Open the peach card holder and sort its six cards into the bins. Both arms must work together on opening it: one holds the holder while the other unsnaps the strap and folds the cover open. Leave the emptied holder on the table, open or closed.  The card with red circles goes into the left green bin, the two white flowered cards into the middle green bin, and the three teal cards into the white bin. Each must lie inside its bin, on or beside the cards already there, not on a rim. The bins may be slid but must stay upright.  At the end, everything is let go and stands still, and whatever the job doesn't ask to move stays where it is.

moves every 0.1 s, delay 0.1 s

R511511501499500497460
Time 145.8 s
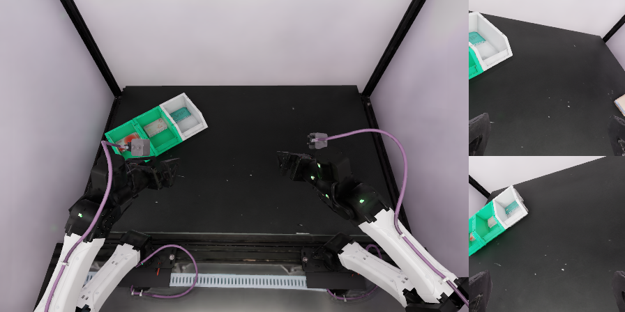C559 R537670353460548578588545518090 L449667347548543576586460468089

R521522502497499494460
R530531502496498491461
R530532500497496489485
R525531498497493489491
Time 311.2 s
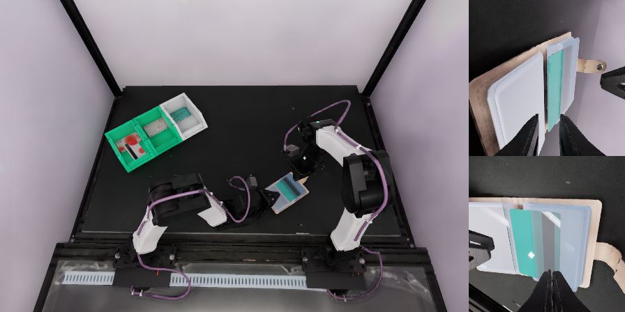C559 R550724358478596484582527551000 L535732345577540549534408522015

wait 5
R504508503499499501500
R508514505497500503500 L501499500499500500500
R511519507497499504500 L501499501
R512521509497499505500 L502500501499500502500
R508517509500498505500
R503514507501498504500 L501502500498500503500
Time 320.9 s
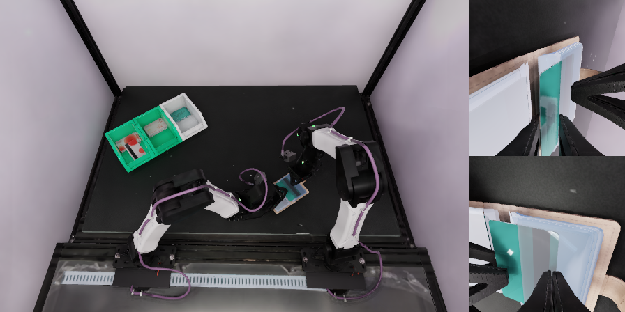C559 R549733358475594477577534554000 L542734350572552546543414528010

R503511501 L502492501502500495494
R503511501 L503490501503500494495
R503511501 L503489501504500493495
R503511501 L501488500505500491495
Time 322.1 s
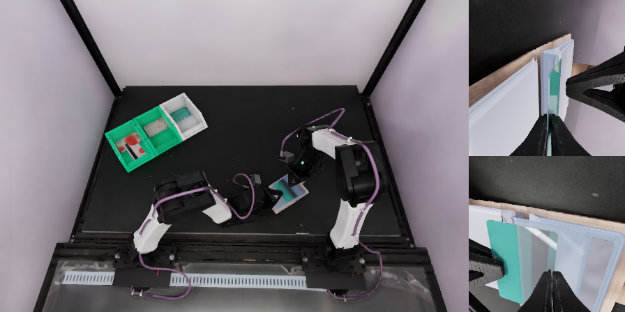C559 R546733356468591475574541553000 L537733348579538548532408521002

R514512507503500493500 L486487494506499491500
R515512507503500492500 L488488495505499492500
R515512506503499492500 L490488496505499493500
R515512506503499491500 L490488495504499494500
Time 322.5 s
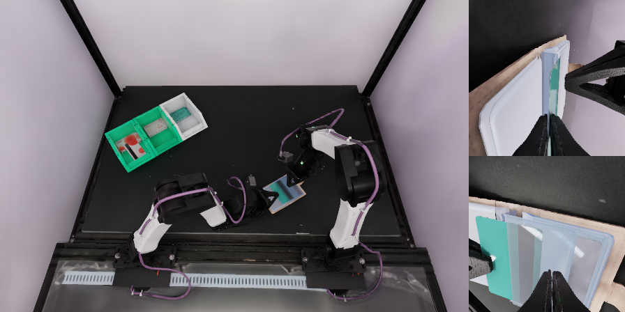C559 R545733357467591475574542554000 L534733347580534549529406519002

R516512506503500491500 L489488495504499494500
R516512506503500491500 L488488494503499494500
R517512506503500491500 L488488494503499495500
R517512506503500491500 L490489495502499495500
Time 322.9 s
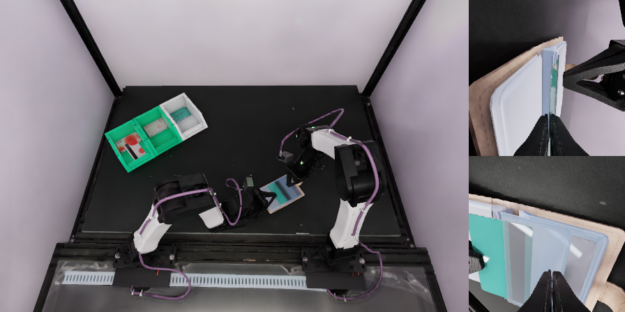C559 R545733357466591475573542554000 L532732346581532550527405517001

R516511505502499491500 L492490495502499496500
R516511505502499491500 L494490496501499496504
R517511505502499490500 L495490496501499497500
R517511505502499490500 L494490497501499497500
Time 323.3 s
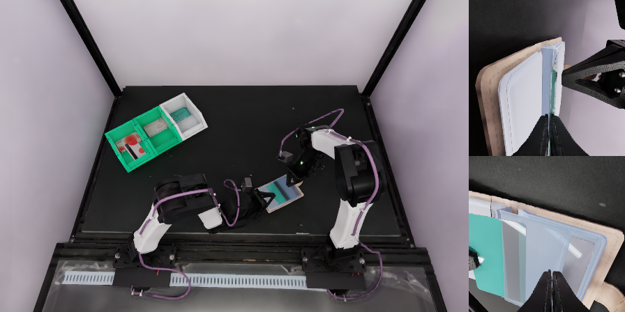C559 R545733357466591475573542554000 L531732346581531550526405517001

R517511505502500490500 L494490497501499497500
R517511504502500490500 L495491498501499497500
R517511504502499490500 L498491499501499496500
R516510503501500491500 L503491499500500496500
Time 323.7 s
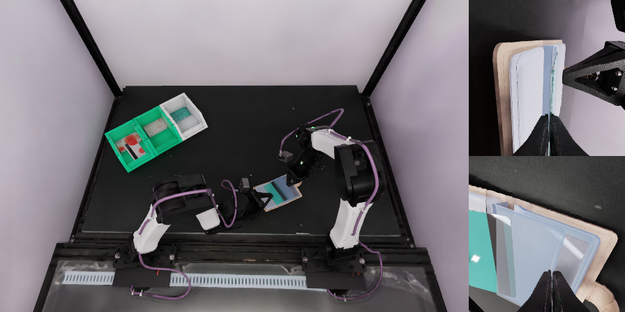C559 R545734358468592477574540555000 L529732345580531551527405516001

R514508502501500492500 L505491500500500496500
R514508502501500492500 L505491500500500496500
R514508502501500492500 L505491500500500496500
R514508502501500492500 L505492500500500496500
R514508502501500492500 L505492501500500496500
R514508502501500492500 L505492501501500496500
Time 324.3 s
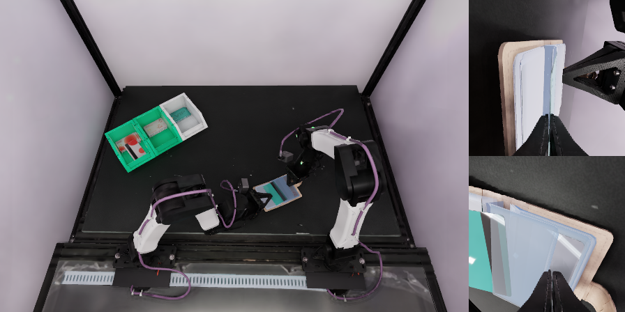C559 R545734358467592477574540555000 L529732345580531551527405516001

R514508502501500492500 L505492500501500497500
R514508502501500492500 L504492501501500497500
R514508502501500492500 L504492501501500497500
R514508502501500492500 L504492501501500497500
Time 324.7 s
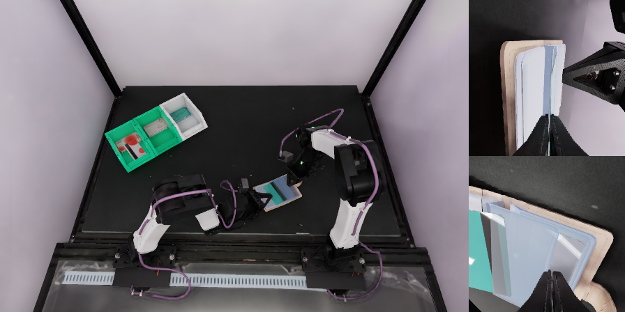C559 R545734358467592477574540555000 L529732345580531552526405517001

R514508502501500492500 L504492501501500497500
R514508501501500492500 L504493501
R514508502501500492500 L504493501
R514508502501500492500 L504493501
R514508501501500492500 L503494500
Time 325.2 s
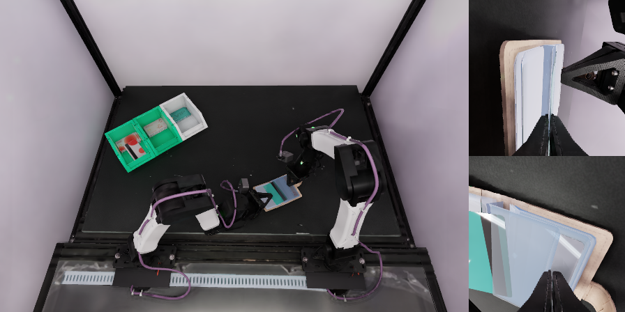C559 R545734358467592477574540555000 L529731345580531552526405517001

R514508502501500492500 L503495500
R514508502501500492500 L503495500
R514508502501500492500 L502495500
R514508502501500492500 L502496500
R514508501501500492500 L502496500
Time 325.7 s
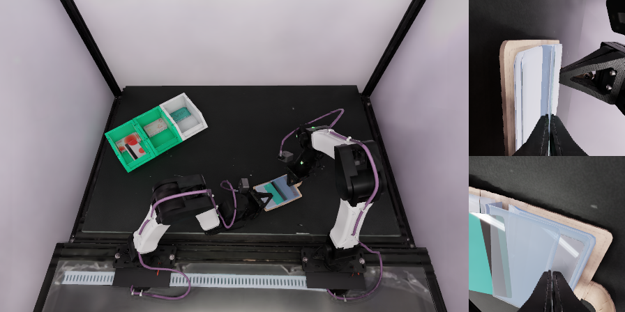C559 R545734358467592477574540554000 L529731345580530552525405516000

R514509501501500492500 L502497500
R514509502501500492500 L502497501
R514509501501500492500 L501498501
R514509501501500492500 L501498501
R513509501501499492500
R514509501501500492500
R510510502501500492500 L500499502500501500500
R507512502501500492500 L499499504500502500500
R507512502501500492500 L497499505500505500500
R508512502501500492500 L496499505500507500500
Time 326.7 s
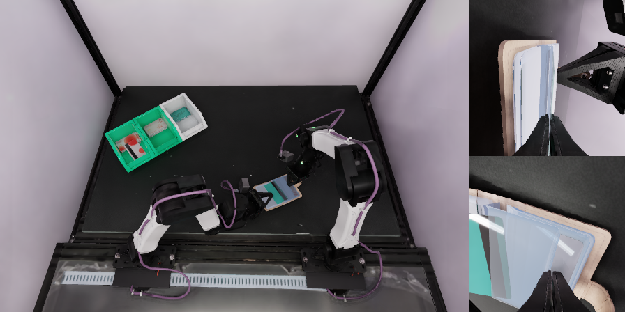C559 R545734358467592477574540554000 L529730345580529552524404516000

R508512502501500492500 L496499504500510500500
R508512502501499492500 L494500504501511500500
R507512502501499492500 L491499502501511500500
R507512502501499493500 L488499501501510500500
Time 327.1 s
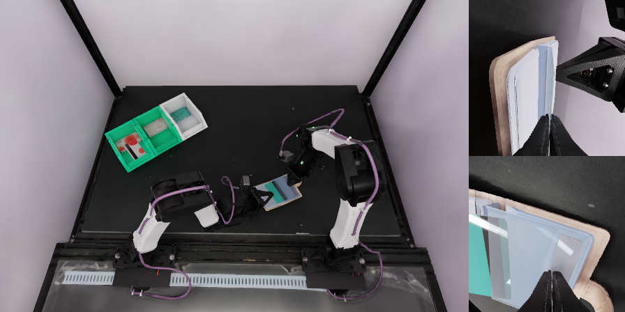C559 R546734358468592477574540554000 L529730346585529544525404515000

R507512502501499493500 L485498498501507500500
R507512502501499493500 L482499496502505500500
R508512502501499492500 L481498494502503501500
R508512502501499492500 L480498493501503501500
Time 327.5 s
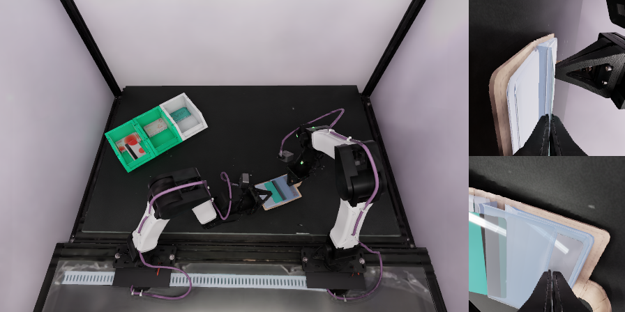C559 R545734358468592477574540554000 L528730346587529540525404514000

R508512502500500492500 L481498493501503501500
R508513502500499492500 L480499492501503501500
R508513501500499492500 L482502492500503501500
R509513501500499492500 L485503494
